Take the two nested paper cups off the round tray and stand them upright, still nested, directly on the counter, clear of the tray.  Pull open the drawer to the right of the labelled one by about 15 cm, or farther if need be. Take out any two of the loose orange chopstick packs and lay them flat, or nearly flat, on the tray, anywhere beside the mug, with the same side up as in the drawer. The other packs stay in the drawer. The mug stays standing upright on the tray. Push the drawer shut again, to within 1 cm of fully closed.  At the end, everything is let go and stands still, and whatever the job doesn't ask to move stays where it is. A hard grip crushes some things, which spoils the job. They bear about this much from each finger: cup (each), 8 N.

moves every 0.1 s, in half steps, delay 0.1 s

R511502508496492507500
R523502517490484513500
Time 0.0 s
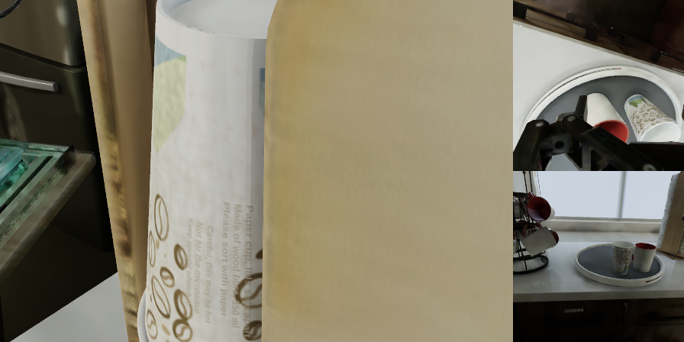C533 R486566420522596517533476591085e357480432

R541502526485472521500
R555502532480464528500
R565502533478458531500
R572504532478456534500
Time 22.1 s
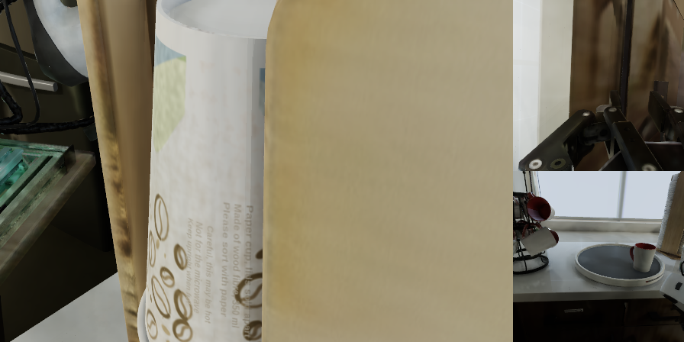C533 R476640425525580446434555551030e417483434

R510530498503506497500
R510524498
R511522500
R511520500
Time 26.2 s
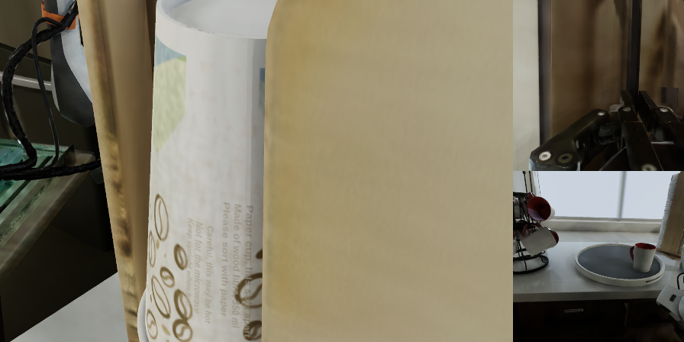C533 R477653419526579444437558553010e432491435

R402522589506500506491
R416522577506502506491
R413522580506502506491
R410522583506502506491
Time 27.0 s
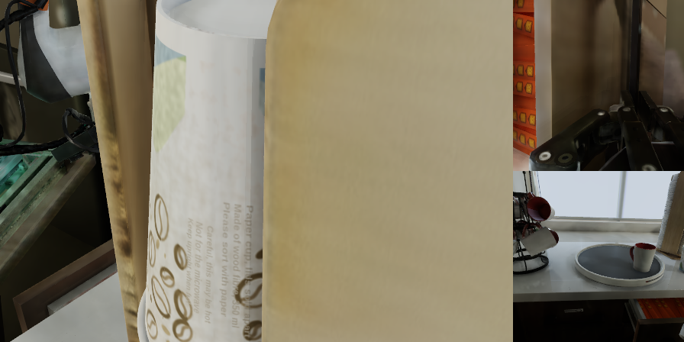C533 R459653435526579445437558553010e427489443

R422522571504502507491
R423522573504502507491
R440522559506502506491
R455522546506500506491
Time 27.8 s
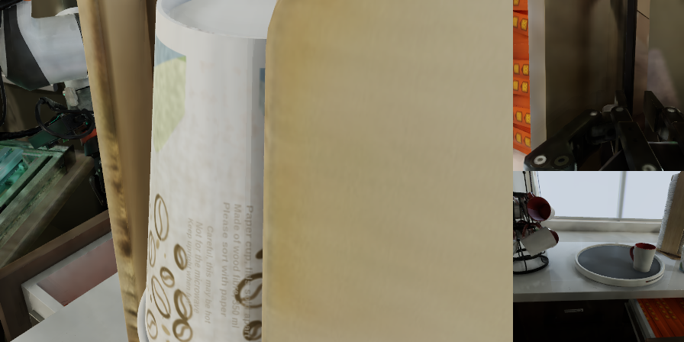C533 R447654445526580446437556553025e424489448

R492514511
R493512510
R493512510
R493512510
R493512510
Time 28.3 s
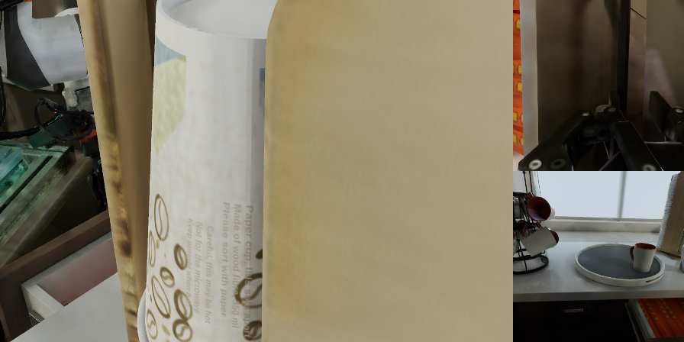C533 R447654445526580446437556553031e425489448

R493512510
R492510509
R493510507
R487490519
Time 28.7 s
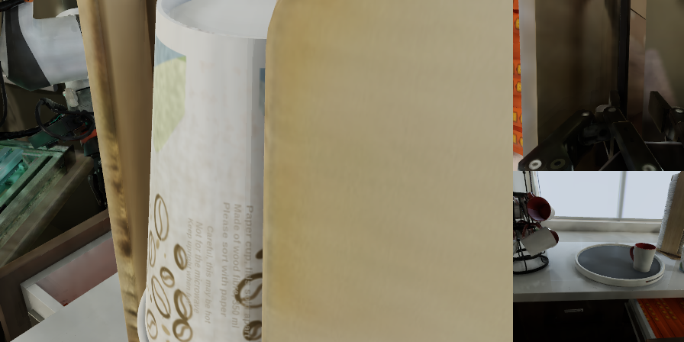C533 R447655446525580446437556554031e425489448

R482470530
R478448540
R482424544
R492390537500494497500
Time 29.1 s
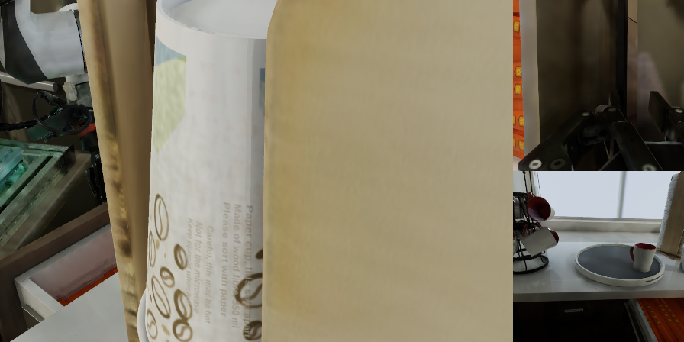C533 R443653450521581446437553556031e422488449

R497362523499492496500
R500340506496492493530
R503326494496492490530
R507362479494492489527
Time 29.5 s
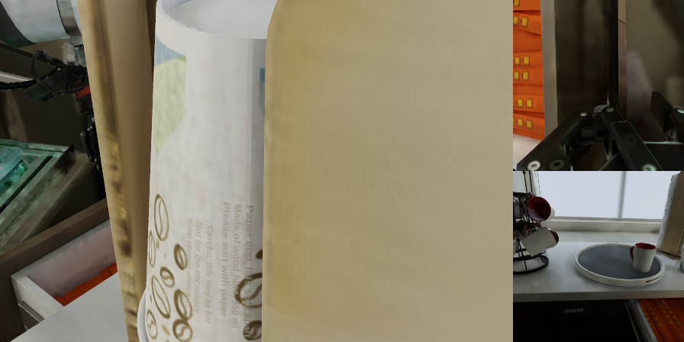C533 R440640460517583447436550558038e406481446

R507404467494490489517
R504444459494492492508
R501468459493496496500
R501478465493498499500
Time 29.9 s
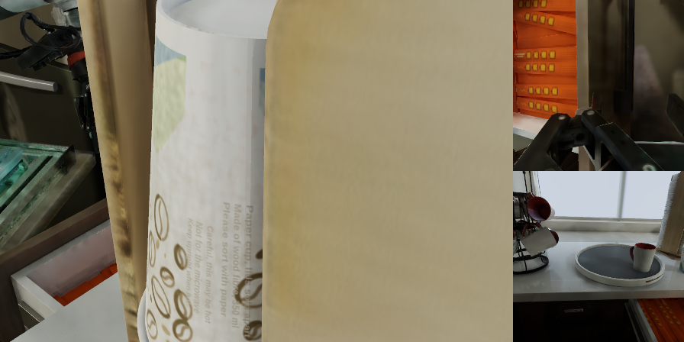C533 R441628461522583448436553556061e387476439

R501480470493498499500
R504480476494498497500
R505482483
R506486491
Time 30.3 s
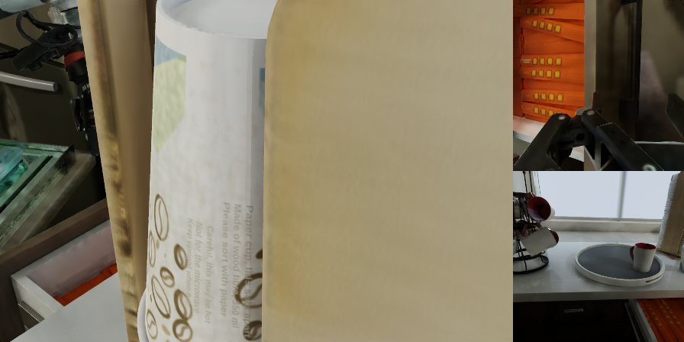C533 R441627457522581446436554555061e385476438

R503492497
hold
hold
R499504501
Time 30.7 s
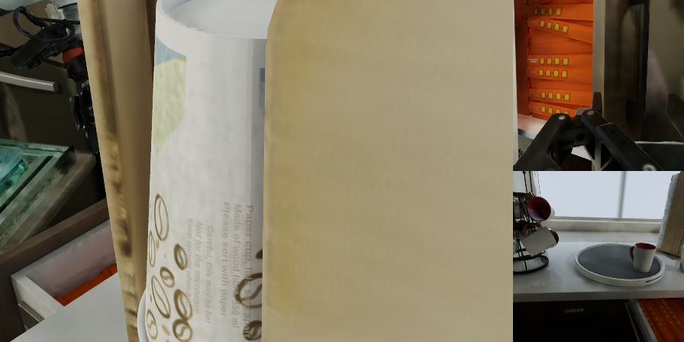C533 R441625456524581446436555554061e382476437

R499504501
R499504501
R500504503
R500504503
R500504503
R500504503
R500504503
R504504499504510501500e507500501
R515506487517534503500e510500496
R538506473533572504500e515498490
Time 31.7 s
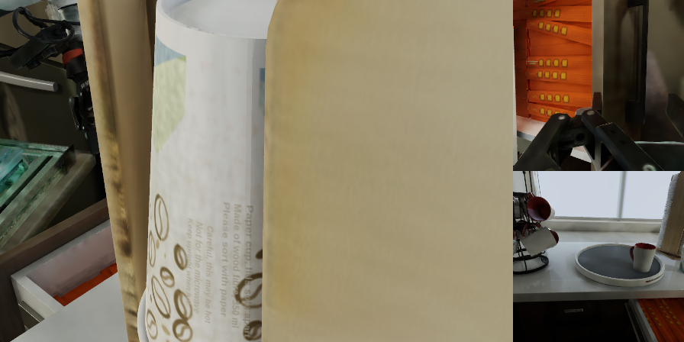C533 R441625456522581446437554556061e383476436

R570502454549608498500e518498481
R608490430562636491500e517498474
R638476400568652480500e510498467
R653460364565656468500e498498465
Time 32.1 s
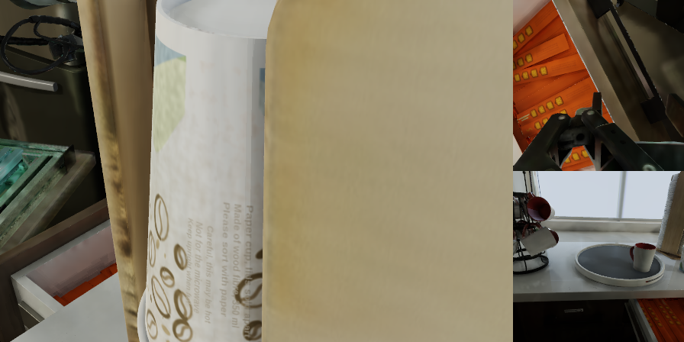C533 R449626449495592462479536591061e386476434

R647452339555646461500e490498468
R619450336541624461500e483500475
R578458372524588470500e480500483
R543472427513550481500e482500493
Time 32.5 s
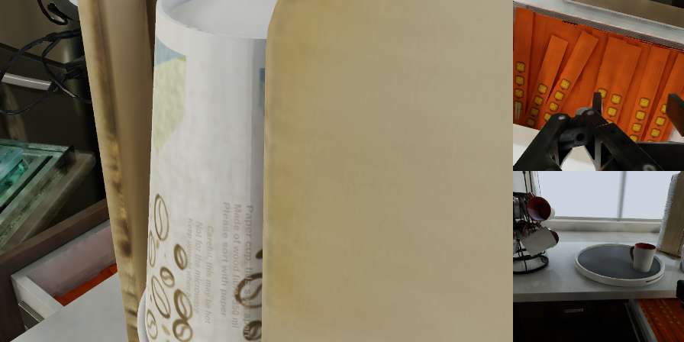C533 R469621426493600495551507585061e387476429

R522482474504522487500
R513488498500510492500
R508490500499504493500
R507490501500504494500
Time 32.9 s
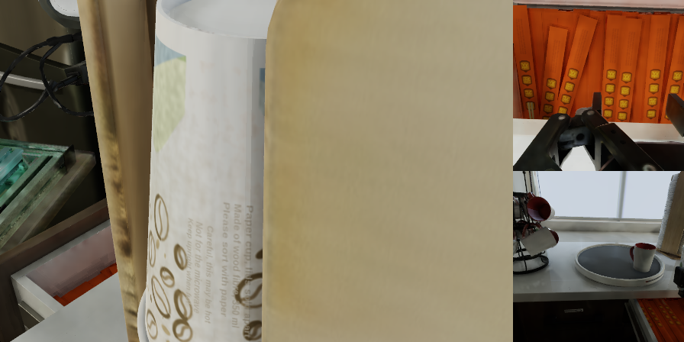C533 R472619420497600500563502577061e386476427

R507490501500504494500
R504492501499504496500
R501494499
hold
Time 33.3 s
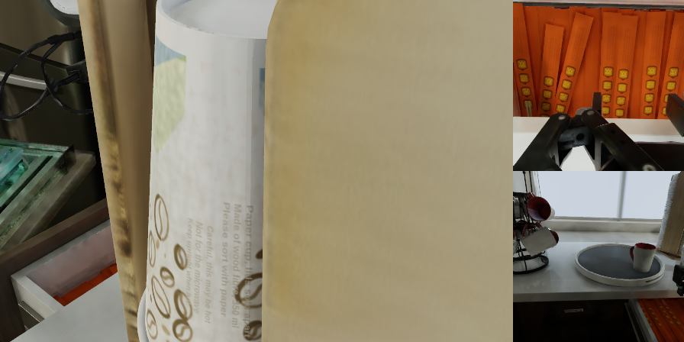C533 R473618420499600500564500577061e386476428

R496500496
R494502497
R496504499
hold
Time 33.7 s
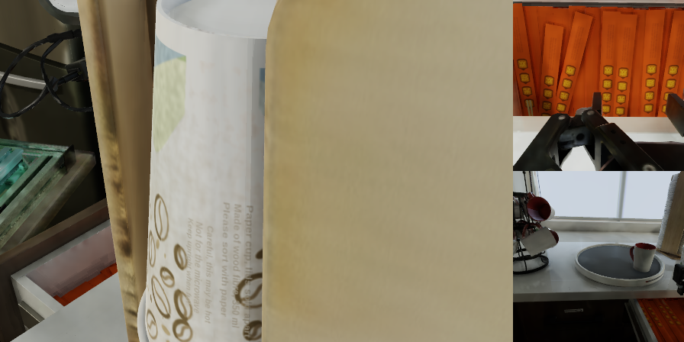C533 R473618420500600500565500576061e385475428

hold
hold
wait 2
R503518514500498500477
R507538530500496500477
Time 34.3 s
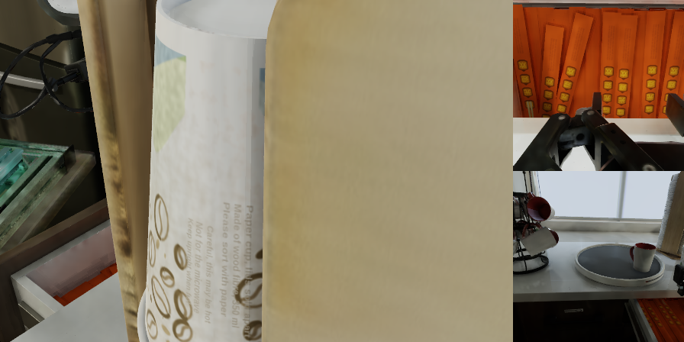C533 R473618420500600500565500576059e385476428

R509560548500496500481
R510578561500494503491
R513580561
R515586559501496504500
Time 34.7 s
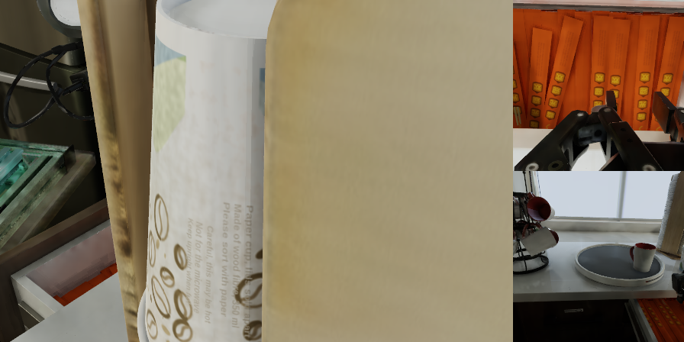C533 R473624426502600499563500577038e391476429

R518590556
R519586552501496504500
R519592541
R519592530
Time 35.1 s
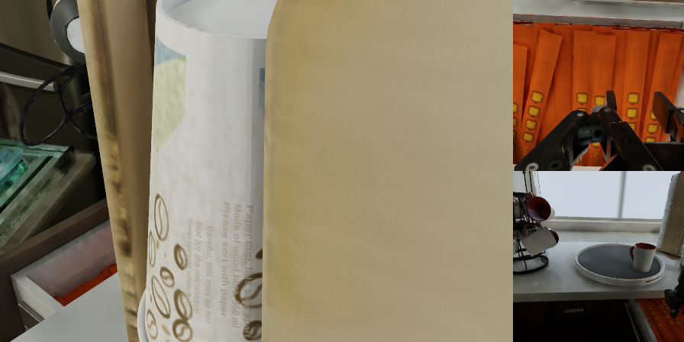C533 R474634433502600499562499578038e404478429

R519590518
R517576511
R517568505
R516560501
